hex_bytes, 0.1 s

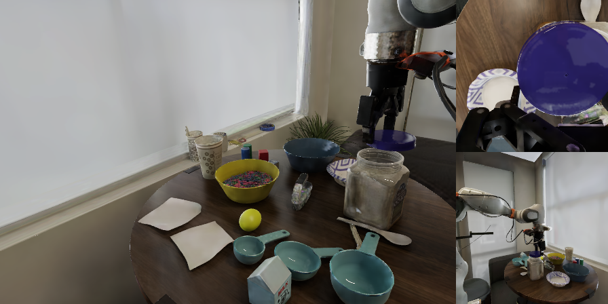R 314 229 578, 0 100 -1, -79 0 -61, 88. Camera 408, -3 38 93, 100 8 0

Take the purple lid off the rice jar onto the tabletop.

82675F7FD80080080077E
